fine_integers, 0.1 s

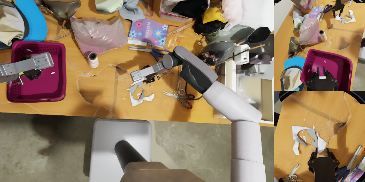R 462 -7 14, -9 20 -98, 92 39 0, 39. L 429 454 147, 39 -27 -88, -88 -38 -28, 17. Camera 262 210 862, 14 -21 -97, 6 -97 22
46195,-685,1423,-16294,-24641,-1721,3906,42930,45415,14691,-24930,17380,-7664,1709

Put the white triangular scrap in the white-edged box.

46202,-881,1027,-16330,-24691,-1634,3888,42921,45422,14674,-24942,17388,-7654,1746
